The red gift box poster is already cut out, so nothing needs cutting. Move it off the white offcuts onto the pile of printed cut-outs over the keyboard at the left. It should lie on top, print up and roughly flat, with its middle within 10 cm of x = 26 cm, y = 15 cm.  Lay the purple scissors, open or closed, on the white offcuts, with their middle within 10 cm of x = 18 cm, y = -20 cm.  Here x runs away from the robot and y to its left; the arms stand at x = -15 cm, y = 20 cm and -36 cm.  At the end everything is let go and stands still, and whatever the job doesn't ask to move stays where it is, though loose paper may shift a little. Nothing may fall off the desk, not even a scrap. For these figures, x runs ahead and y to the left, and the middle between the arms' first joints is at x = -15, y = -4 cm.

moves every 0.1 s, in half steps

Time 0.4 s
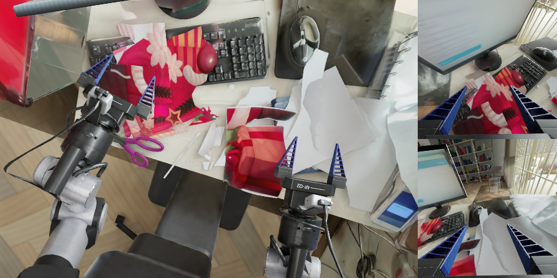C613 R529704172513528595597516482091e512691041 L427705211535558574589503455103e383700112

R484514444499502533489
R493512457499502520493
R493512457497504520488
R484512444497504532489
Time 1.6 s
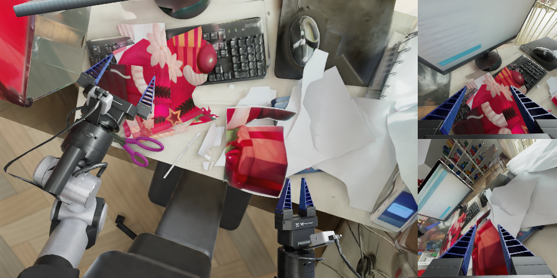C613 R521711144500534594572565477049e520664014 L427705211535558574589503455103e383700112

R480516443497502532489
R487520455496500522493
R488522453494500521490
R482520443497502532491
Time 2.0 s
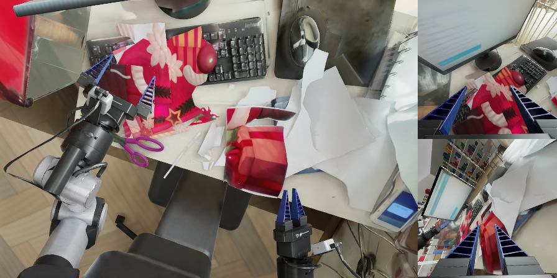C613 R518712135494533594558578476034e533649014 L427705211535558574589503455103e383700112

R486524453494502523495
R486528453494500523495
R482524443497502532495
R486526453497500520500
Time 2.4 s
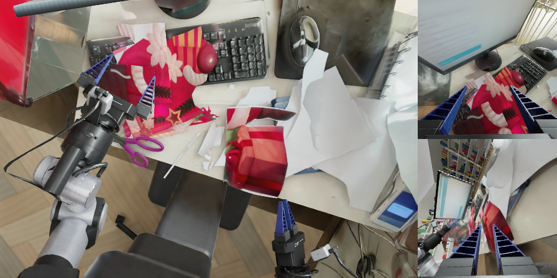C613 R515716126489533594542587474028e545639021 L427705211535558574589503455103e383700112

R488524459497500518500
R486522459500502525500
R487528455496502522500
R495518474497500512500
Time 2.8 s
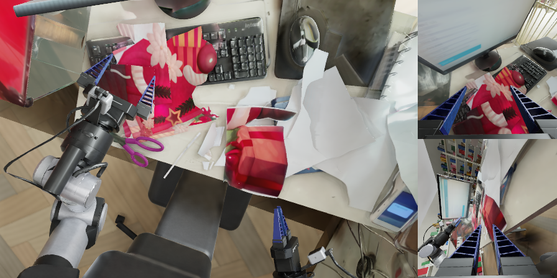C613 R512721117485533593528592472028e548639023 L427705211535558574589503455103e383700112

R495514480499500510500
R493512479499500512500
R494514478499500512500
R496510482500500508500
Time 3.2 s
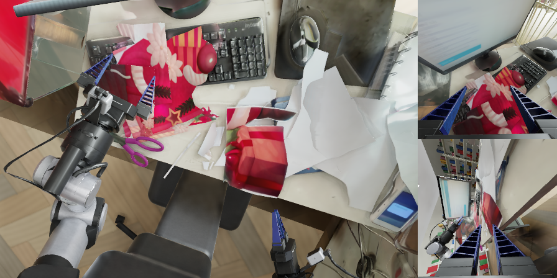C613 R511723113482532593520594472028e549640024 L427705211535558574589503455103e383700112

R498510485498500506500
R495508486498500508500
R495508486500500508500
R497508487500500506500
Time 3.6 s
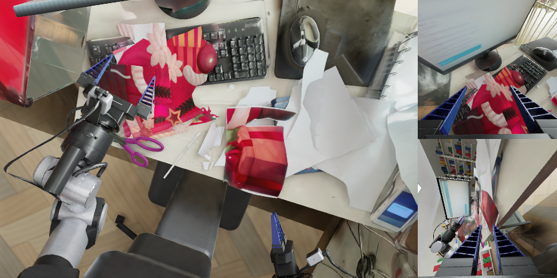C613 R510724110481531593515595472028e549641024 L427705211535558574589503455103e383700112

R499508489499502504500
R499504496
hold
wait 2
R500516506 L494510484486492496495
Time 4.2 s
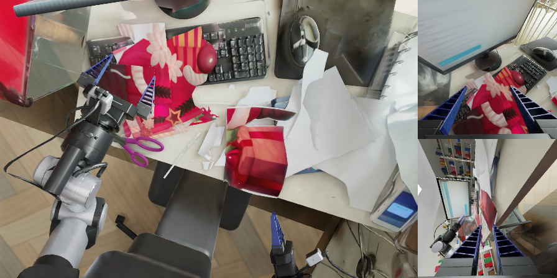C613 R510725110481531593514595471028e548643024 L426705210535559573590501456102e383700112

R498530514 L489520466471486492495
R499536518 L488518461469484492491e484494529
R499536518 L490516462470484490494e473490532
R498524522 L488520459469484492491
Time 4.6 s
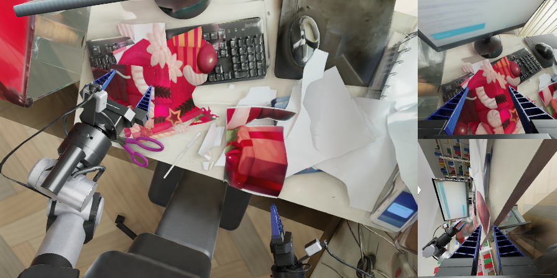C613 R510731113481531593514595471028e546649024 L424710203531571563594488467094e382699116

R495510528 L488518461469484492494
R493502533 L490518462469484492492e484490527
R493498540 L487518463469482492494e435476534
R494496536 L484520460471480494492
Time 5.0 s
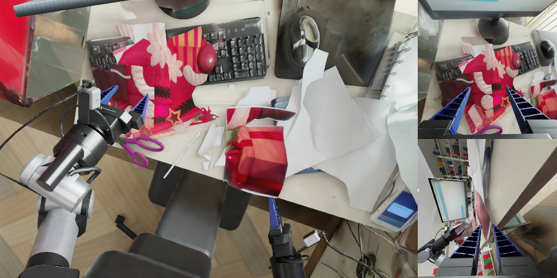C613 R508733119481532593514595470028e545653025 L421714193529583548596474487082e375696123

R495494532 L484520460471480494495
R499490518515500504486 L486520459472480497493e427462526
R502486507529500506486 L482520460473478499495e435462520
R502498494529498506479 L486518459476478498494
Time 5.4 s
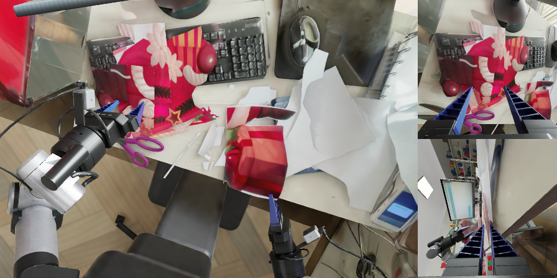C613 R508730122480518596510598484010e544659027 L419718185526590534595470509074e361688128

R503498495529498506485 L486516459478474498500
R502496499520500503500 L485516457477472500495e458468511
R502494499508500500500 L485514457479474501500e459466512
R500470500 L486512459481472503500
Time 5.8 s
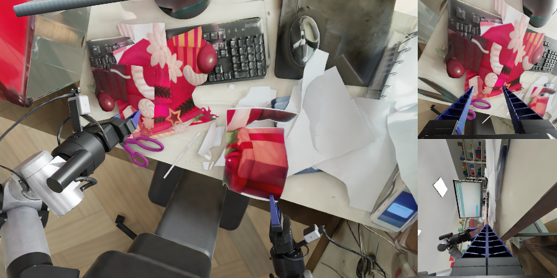C613 R508728122480506598508600496002e542663028 L415721176520595524590473534069e354683130

R500452500 L487512457482470504500
R499436502 L487510457482470504500e471468515
R499432502 L485510455482470505500e471464517
R499458502 L486508459484470506494
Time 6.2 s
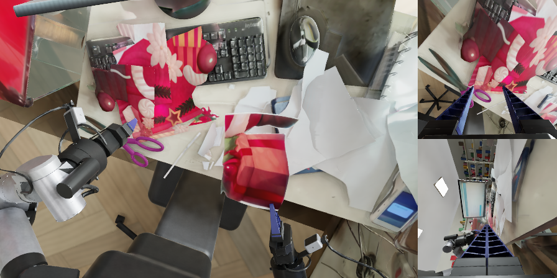C613 R508717122480506598508600496002e545655026 L412723167512598515580481557068e349677132

R500484500 L489508458484468506494
L487508457482468505494e482474512
L486508459482470504500e481474507
L492506477491484502500
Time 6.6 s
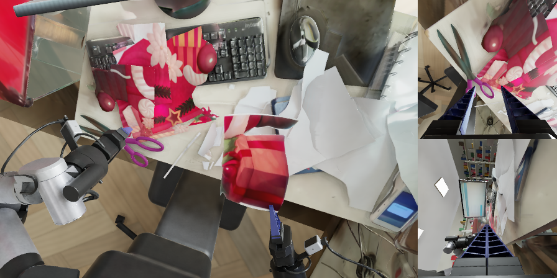C613 R508716122479506598508600496002e546654026 L410724160507600506565491575061e346673134

L492506477491486502500
L493506473489480503500e488478507
L493504473489480503500e482470512
L495502486495490503500
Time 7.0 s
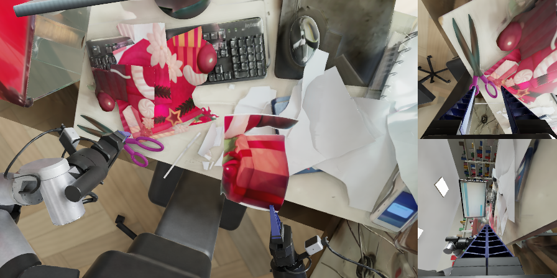C613 R508716122479505598508600496002e546654026 L408726155505600500555498583061e344669135

L497502487496492501500
L495502486496490501500e485472510
L495504486493490502500e482462514
L495504488495492503500
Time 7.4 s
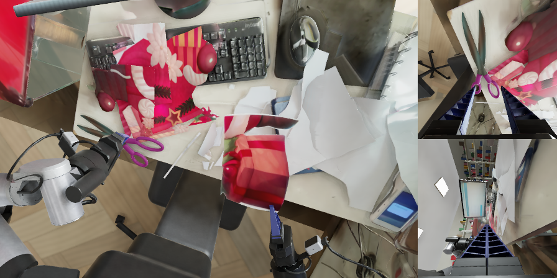C613 R508716122479505598508600496002e546654026 L408726152504600497549501587061e342665136

L497502489496492501500
L495502486494492500500e487470509
L497502489496492501500e486460515
L497502495
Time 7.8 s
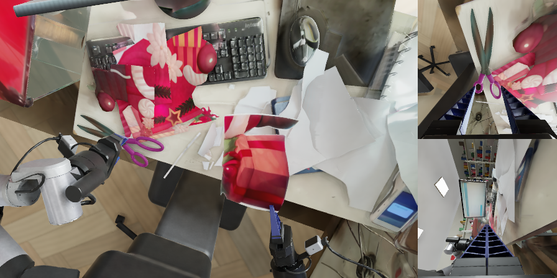C613 R508716122479505598508600496002e546654026 L407727150503600494544504590061e340661137

hold
hold
hold
R479500523498494499499 L501512496504500501493
R459500545498488499499 L499524496508500500493
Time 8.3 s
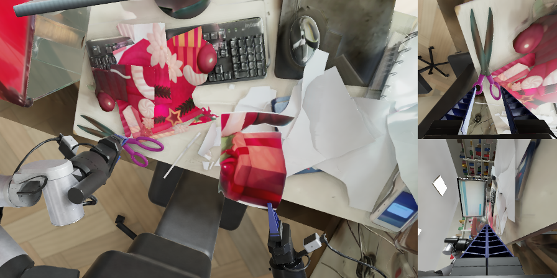C613 R505717124477507597509599495002e546655027 L407728150503600496544502590057e340660137

R454494556500488500499 L499528489508500500500e491492494
R450496553500488500499 L499530489510500503500e494490498
R448494554498486499499 L498530491512502503500
R450494553498486499499 L499528489510502503500
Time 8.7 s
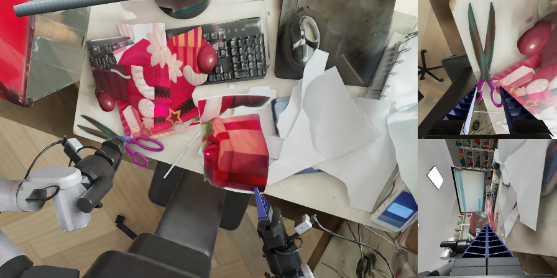C613 R496716135468509594511599494002e547660032 L407734149501600505544495590055e339660136

R450494553499486502499 L501524490
R448496554499486502499 L500520494
R450496553500486500499 L498518499e498498499
R450496553498486499499 L498514499e498494501
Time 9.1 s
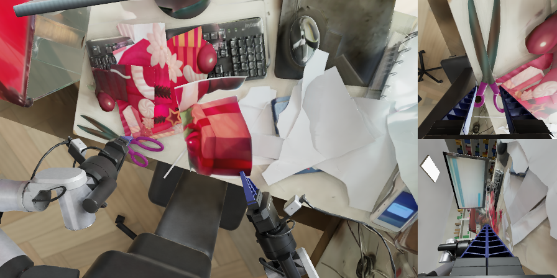C613 R486716146459510591511599494002e548666039 L407738148501600505544495590055e339662135

R449496552498486499499 L498508501
R449492552500486500499 L499506502
R449496552498486499499 L499504502500500500460
R450498553498486499499 L499502502500500500460
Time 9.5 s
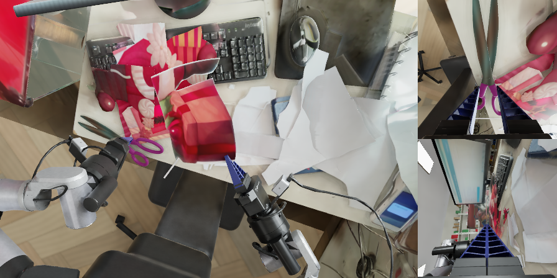C613 R476715156450512586512599494002e549673050 L407739148502600505544494589038e339662135

R451498551498488499499 L498502501500500500460
R451500551498486499499 L498502501500500500466
R449500552496486499499 L498502499500498500466
R453502550497486497499 L498502499500498500466
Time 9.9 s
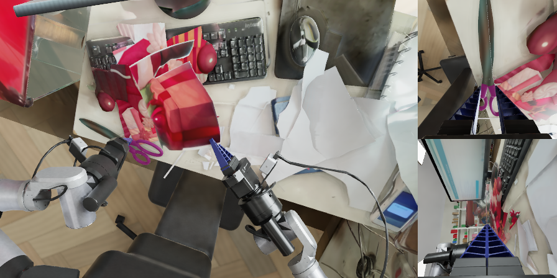C613 R466715167443514581514599493002e549677063 L407739148502600505544494590035e339661135

R454506548497488497499 L498482501498500499490e499482512
R459514545495488497499 L499466502e497472520
R469510531496492499499 L504468507
R482510520497494497499 L507468504496506499490
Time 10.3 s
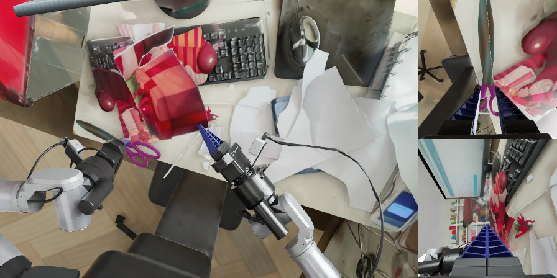C613 R459716174438516576516598492002e548678075 L406734148502600503545497589035e338658137

R487512511495496497499 L507466504492508498490
R489510511 L508468515497506497490
R490510508498498499499 L506474510497504497490
R492508506497498497499 L504478507
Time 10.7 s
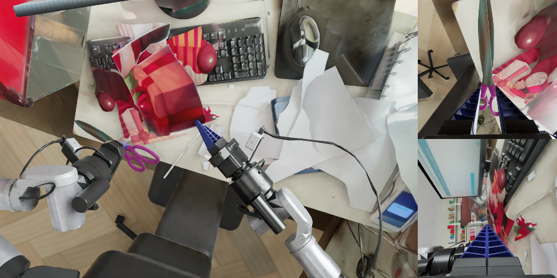C613 R458718176437519575518598490002e548678079 L407728149503600498548500588035e339654140

R493506504 L504482507498502499490
R492502506 L505486503
R494502507500498500499 L505486505499502498490e501478513
R495504505 L505486503e499476512
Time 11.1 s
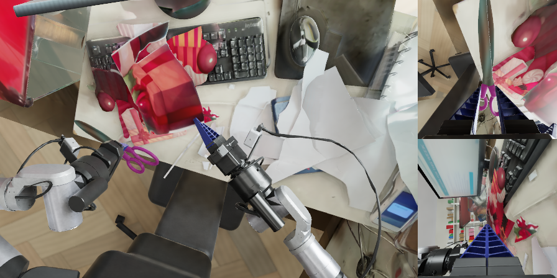C613 R457719177436520574519598490002e547678081 L408725149503600496549501587035e339652142

R495506503498498499499 L503488505498504499490
R495506503 L504490501
R496502501 L501496502
hold
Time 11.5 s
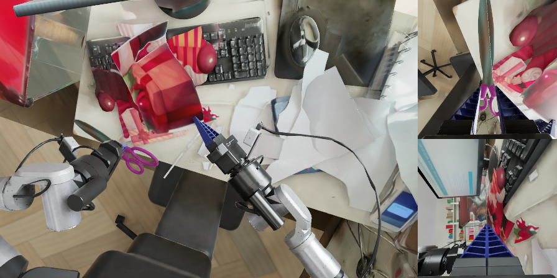C613 R456719178436521574519598489002e547678082 L408724149503600495550503586035e340651143

hold
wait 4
R500508500495500497515 L519494507502516499490
R500514500490500491515 L539490510503532497490
R501522502487500486511 L547488511502538499490
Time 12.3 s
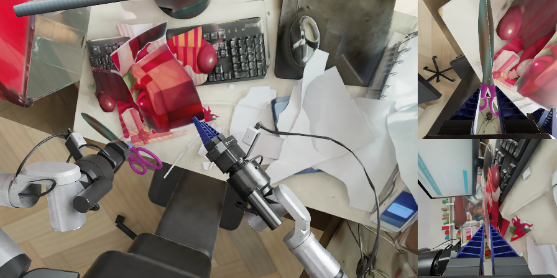C613 R456723177437528572524596484015e547678082 L413723151504600497563500578035e344653147

R501530504484500483500 L543488510502540499490
R502532501482500483500 L544488512502540499490e544494545
R504526499483500485500 L542490512502538499490e544486545
R516512486492500492500 L546490513502538499490
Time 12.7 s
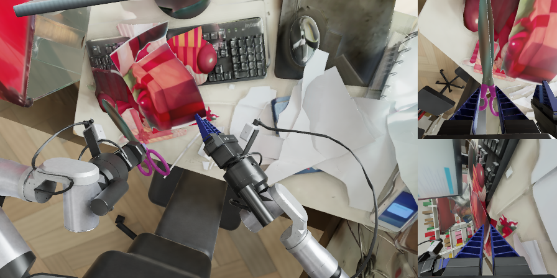C613 R457729176441544568534590472015e547678083 L422720154504600498583498556035e353653156

R528500472 L547492509502538499490
R542488460 L542494507502534499490
R546474454499502502500 L536496506502528499490e536480528
R543464456 L534498505502524499490e532472527
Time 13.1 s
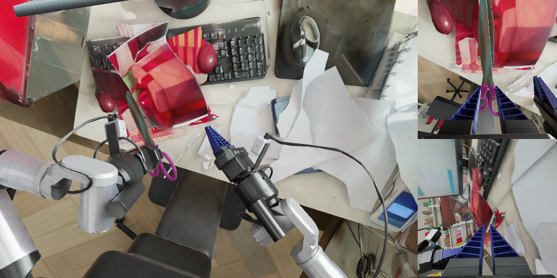C613 R465726168441544568534590472015e553673075 L431719155505600499594495535035e362653162

R541466455503504505509 L534498505502526499490
R543464456506508508509 L537500502502526499490
R544468454507510506505 L537500502502524499490
R546470454505510505507 L539500502504526499490e542484522
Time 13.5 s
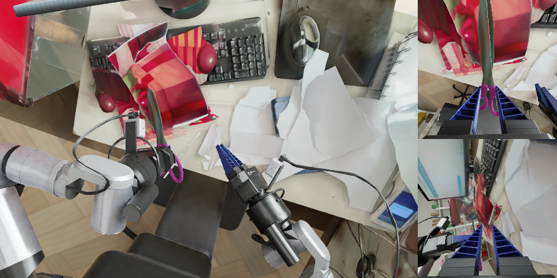C613 R473719159443539572528592473024e557666062 L439719156507600500598494516035e369652165

R548472453505508505507 L541502503504526499490e544480522
R549476457505508505505 L539502500502526499490
R551480458503510505506 L540504498502526499490
R555484457503510503506 L546504500504526499490
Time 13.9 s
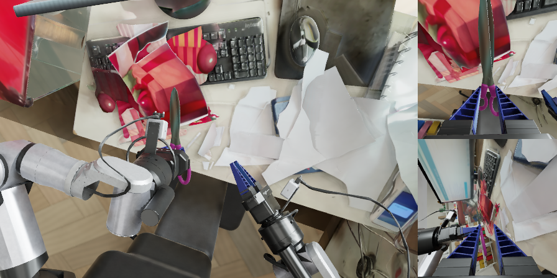C613 R483714150446534577522594474033e560656051 L447719156508600501600492496035e378650169

R555488459503510503500 L544504499504524499490
R556492461501510502505 L544506499502524499490e542488512
R560494460502512501505 L546508500502526499490e543486510
R562496461502512501500 L546506500504524499490
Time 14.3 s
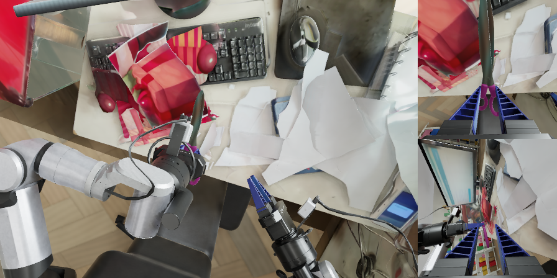C613 R495712142452531582518595475039e560645044 L457720156510600502597491478035e387649171

R562498461502510501505 L546508498505524497490
R565498460502510501500 L546508498505526497490
R562498461500512500500 L544508497502524499490
R562498461500512500505 L548506499502524499490
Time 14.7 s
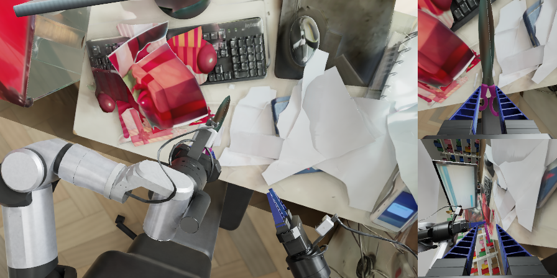C613 R507710134458529586514596475044e561635041 L466721155512599503591490459035e396650171

R563496459502510501505 L548506500505526497490
R561498459502510501500 L546506500505524497490
R560498460501512502505 L546508498504524499490
R562498461501512502505 L548508499504526499490
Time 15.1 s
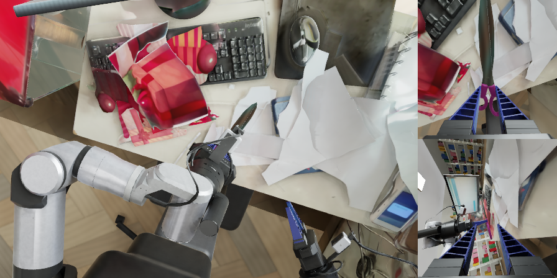C613 R519709126464526590510597476050e561629041 L476723155514599504581491442035e405650170

R562498461500510500500 L548508500503524497490
R537500477 L556508501505528497490
R512502493 L565510499505536497490
L567512497505536497490
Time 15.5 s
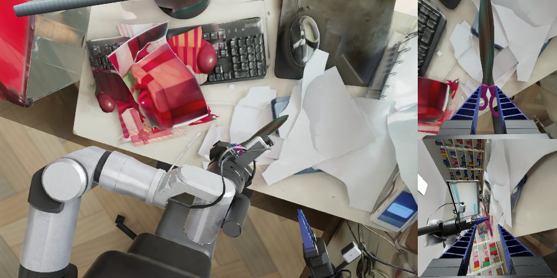C613 R525709122467526591509596475051e561627041 L488724154518598503564491424035e414650167

L558516501505528497490
L535510499502516499490
L524518502502508499490
L522526502502508499490
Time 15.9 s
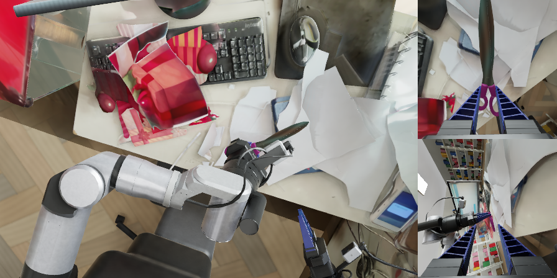C613 R525709122467526591509596475051e561627041 L496727155520598503554492416035e421650165

L521528499500506500490
L513526499
L508524500
L504520499
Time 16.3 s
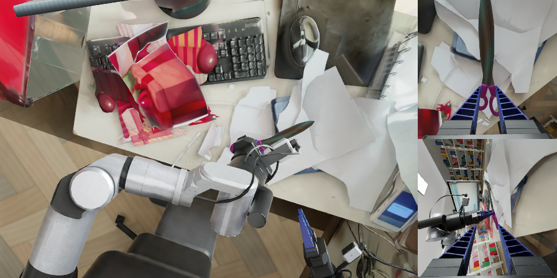C613 R525709122467526591509596475051e561627041 L499732155520598503553492416035e424652163

L504516499
L504514499
L502514501
L502514501
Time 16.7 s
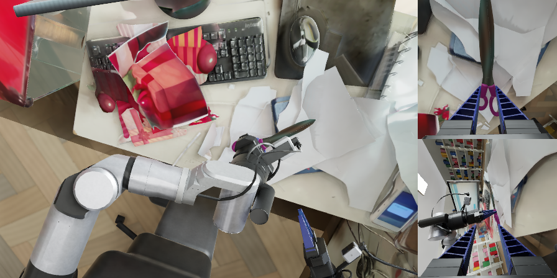C613 R525709122467526591509596475051e561627041 L500734155520598503553492416035e425653162

L502514499
L502508499
L501504498e504492501
hold
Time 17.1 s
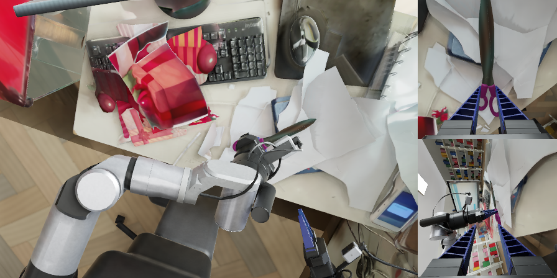C613 R525709122467526591509596475051e561627041 L500735155520598503553492416035e425653161

hold
hold
hold
L498502499500500500517
